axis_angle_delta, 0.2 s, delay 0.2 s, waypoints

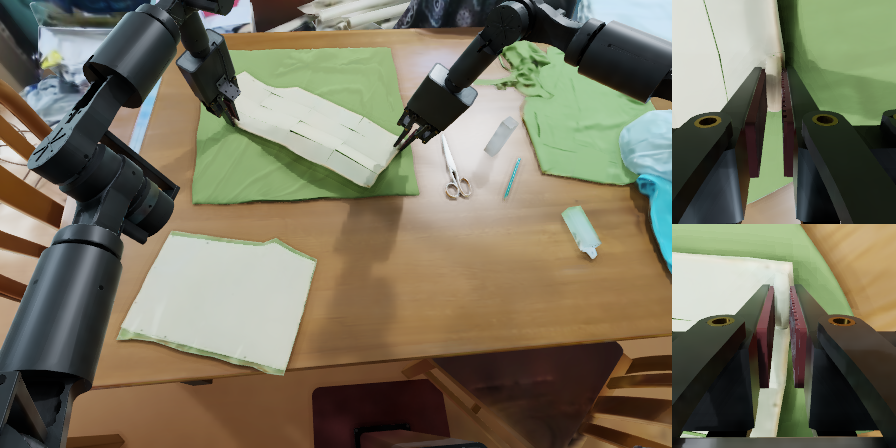R 626 -6 34, 16 23 -96, -54 -79 -28, 8. L 713 383 35, 14 -6 -99, -79 60 -15, 8. Camera 74 215 755, 44 -7 -90, -7 -100 4

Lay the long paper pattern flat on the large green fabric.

right position: 0.2 0.1 -0.2; rotation: 0.03 0.14 -0.99 0.3; gripper: 0.2
left position: 0.1 0.0 -0.2; rotation: -0.49 0.10 0.87 0.7; gripper: 0.2
